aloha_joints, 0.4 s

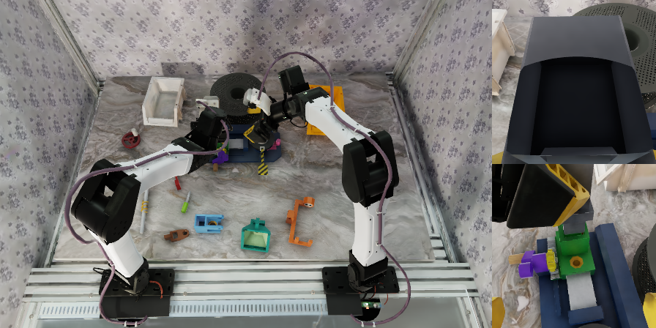R joints 22 118 97 -35 -44 -46, 425 -9 165, 12 80 -59, 99 -15 1, 80. L joints -35 100 63 2 -28 -19, 442 105 153, 86 0 -51, 0 -100 0, 24. Camera -161 -6 947, 49 1 -87, -1 -100 -1
[-0.616, 1.745, 1.101, 0.032, -0.495, -0.330, 0.26, 0.381, 2.051, 1.700, -0.605, -0.776, -0.807, 0.86]

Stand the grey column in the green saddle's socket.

[-0.615, 1.750, 1.082, 0.056, -0.491, -0.329, 0.12, 0.381, 2.051, 1.700, -0.605, -0.776, -0.807, 0.86]
